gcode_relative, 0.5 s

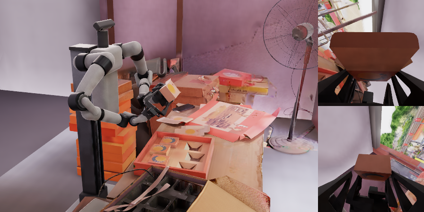R 359 -73 258, 57 43 70, 73 13 -67, 89. L 376 -21 278, 71 -46 53, -63 -7 78, 80. Camera 906 -1661 824, -32 88 -34, 94 34 0

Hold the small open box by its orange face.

T1 G91 G1 X12.2 Y7.9 Z8.2 A-2.7 B5.4 C-1.4 S90.0
T2 G91 G1 X0.0 Y0.0 Z0.0 A0.0 B0.0 C0.0 S76.7
